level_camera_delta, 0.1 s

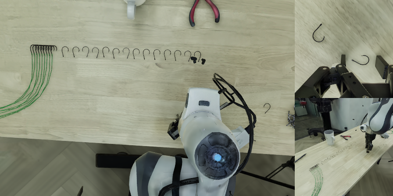R 99 739 -148, 0 100 0, -76 0 -65, 54. Camera 751, -2 99 -15, 100 2 0

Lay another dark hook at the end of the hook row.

R500500500500500500496
